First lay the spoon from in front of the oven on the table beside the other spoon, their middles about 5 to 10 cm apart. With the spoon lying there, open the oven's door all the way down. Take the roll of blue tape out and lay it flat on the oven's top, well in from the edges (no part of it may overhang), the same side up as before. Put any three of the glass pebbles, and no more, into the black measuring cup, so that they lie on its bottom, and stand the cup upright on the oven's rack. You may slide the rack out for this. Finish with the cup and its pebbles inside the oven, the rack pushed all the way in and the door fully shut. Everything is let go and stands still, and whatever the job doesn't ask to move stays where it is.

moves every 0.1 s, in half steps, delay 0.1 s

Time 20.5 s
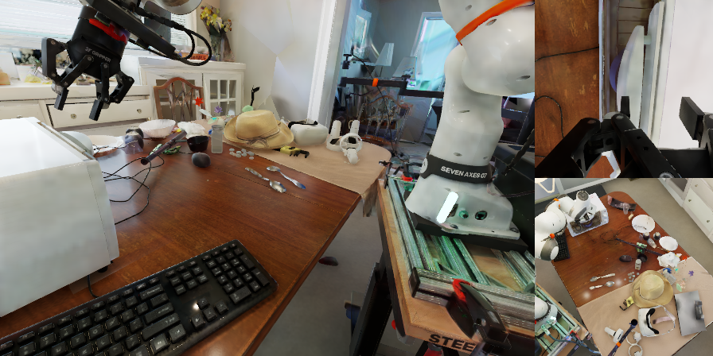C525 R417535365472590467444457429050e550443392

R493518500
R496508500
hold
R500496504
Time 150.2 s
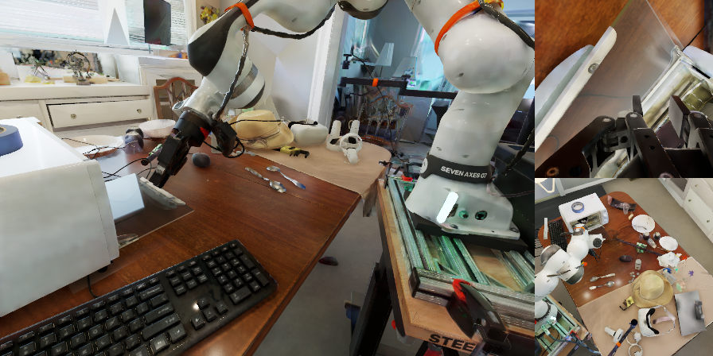C525 R445572375460568438511437423031e557455431

R597516526470540476500
R596518524470540476500
R597516521470538476500
R596520520469538477500
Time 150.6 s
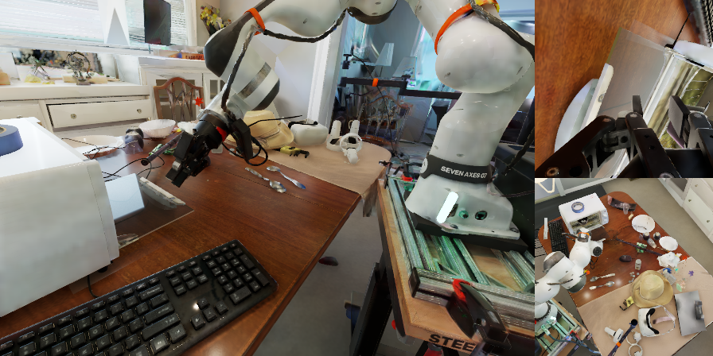C525 R453571379454562436489425435031e565456439

R595522518469538477500
R590550514473534480500
R582574509476528482500
R567570500485518488500
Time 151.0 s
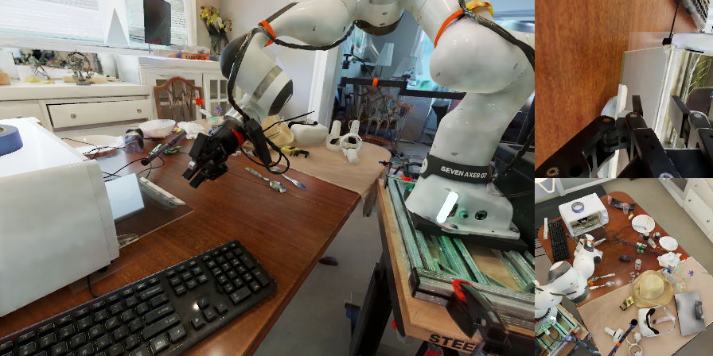C525 R461574383448557437470418451031e572462448

R541564479491508494500
R522556464
R507548460
R508538469
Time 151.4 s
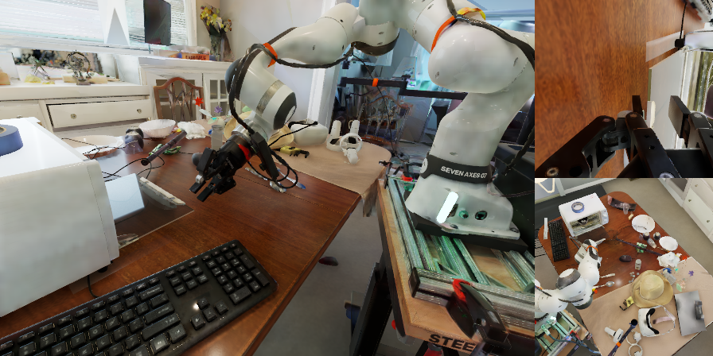C525 R464582382446555436463416460031e573472454

R507530470506496501500
R509524473507496500500
R508520476507496500500
R511518476507496500500
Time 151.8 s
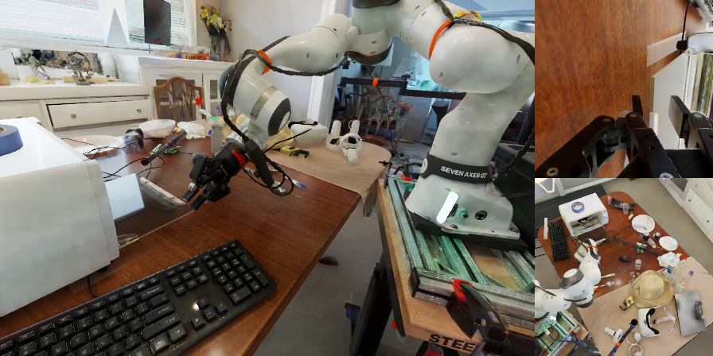C525 R461585378446554436463416460031e570478454

R512516478507496500500
R515516479507496500500
R516516480507496500500
R517516482506496498500
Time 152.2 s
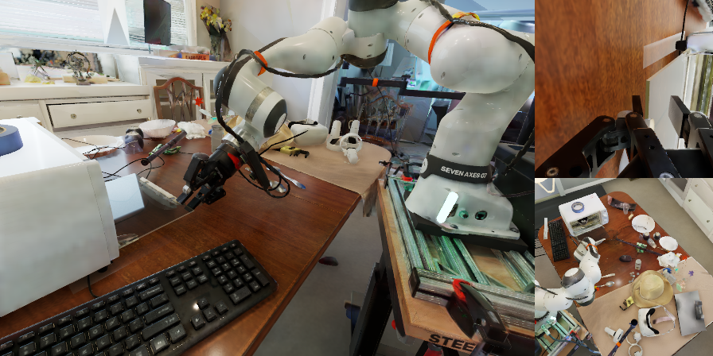C525 R458585375445554436463416460031e568480453

R521516484506496498500
R524516489506496498500
R529516493506496498500
R530514495506496498500
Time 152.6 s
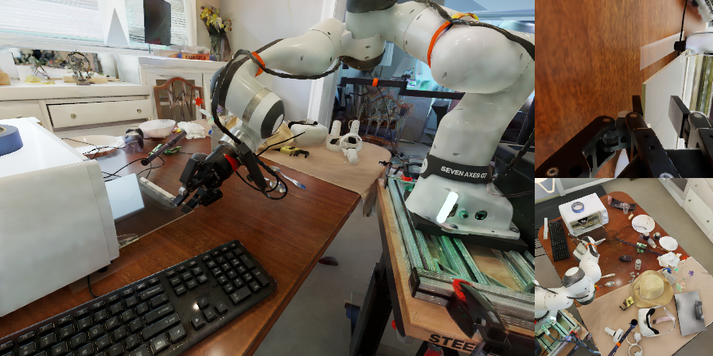C525 R457585374445554436464416460031e566481453

R531514497506496498500
R531514497506496498500
R530514495506496498500
R527510494504496500500
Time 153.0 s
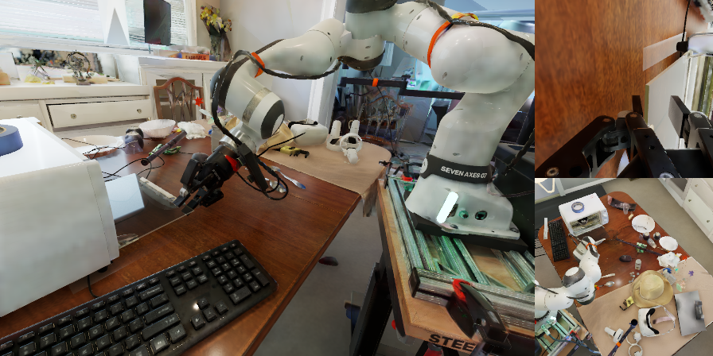C525 R458586374446555436463416459031e566482453

R519506497
R512502500
R505498504
R502498506
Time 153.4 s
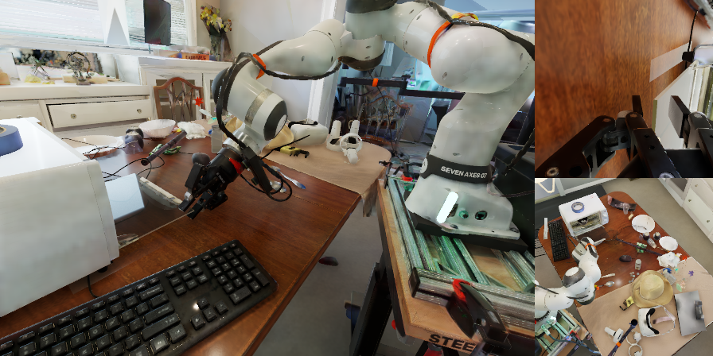C525 R460587372447556437464417457031e566482453

R500496504
R499496503
R499496498
R498496497
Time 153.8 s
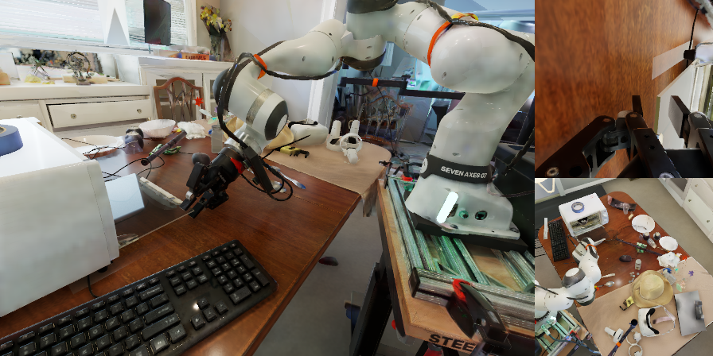C525 R461588374447556437464417457031e567482453

R498496497
R498496497
R498496497
R498496497
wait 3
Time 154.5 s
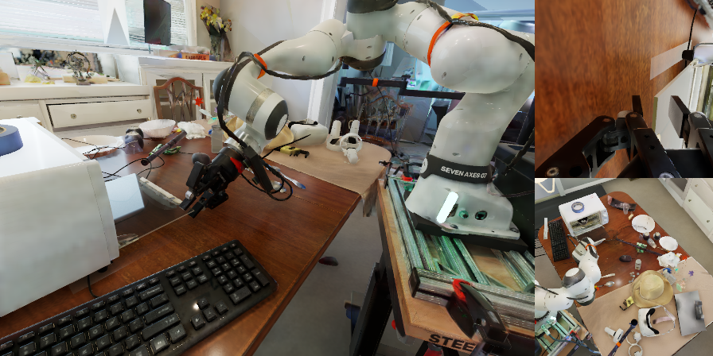C525 R460587373447556437464417457031e567482453

hold
R497488495500500500488
R493478493502500499488
R489458486505500497491
R484444482507500493500
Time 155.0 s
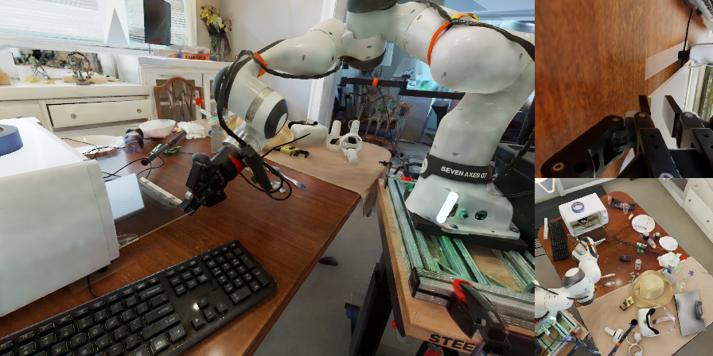C525 R460585372446555436465417457019e567480453

R479424475515502486500
R476412470520502480500
R471404462529500474500
R469400458534500471500
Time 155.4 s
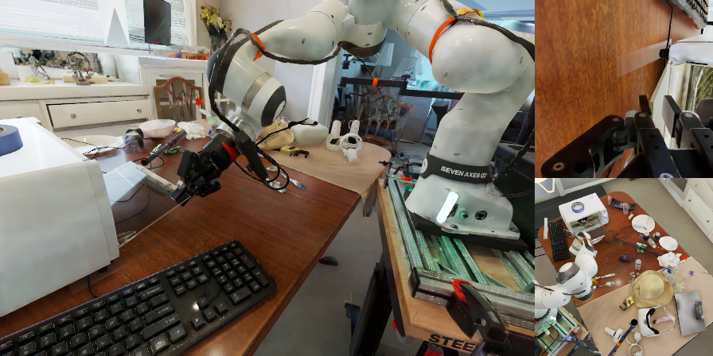C525 R456577368448558437462419456019e564470445

R462402460542500469500
R450394470550502470500
R435386473554504473500
R432380465551506472500
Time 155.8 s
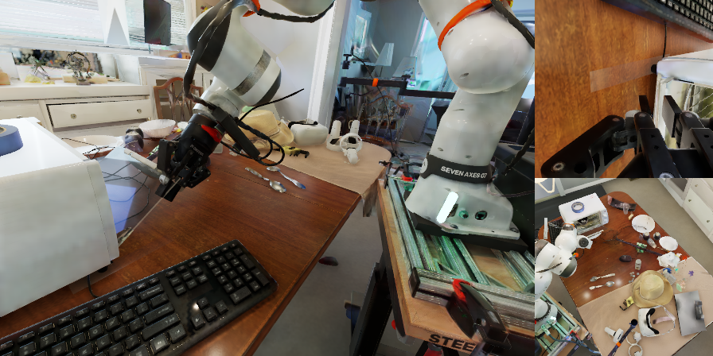C525 R453569360461575446452434443019e557446417

R439396456547508470500
R446424456542510469500
R461460475530508476500
R463482483524508482500
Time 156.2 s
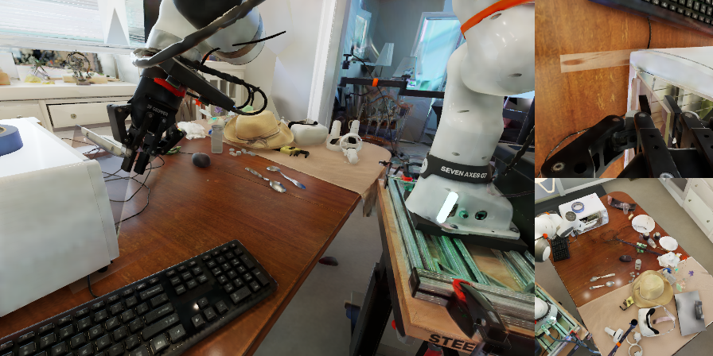C525 R445553351473590465444456430019e560434390

R465494489519506485500
R465498489516504488500
R467502490511504491500
R475506495508502495500
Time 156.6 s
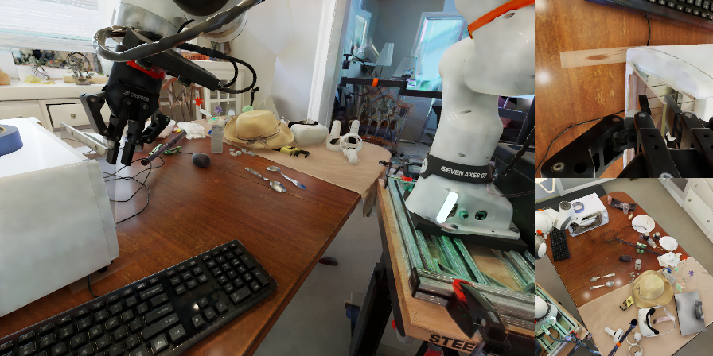C525 R442549348479594474440466428019e559434384

R481506500505502497500
R485502502
R486494504
R487486501
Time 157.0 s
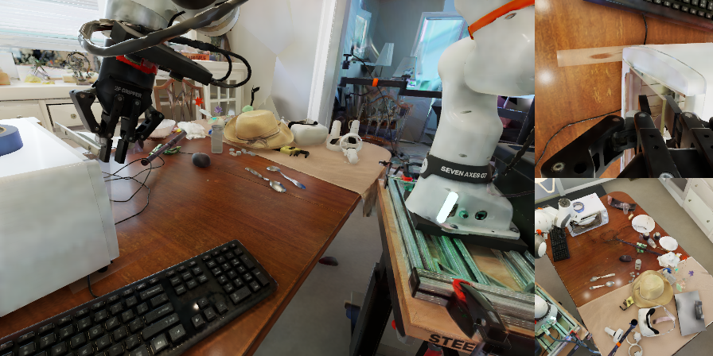C525 R440547347480594474440467427019e558435383

R488482500
R491478501
R494484502
R498490504
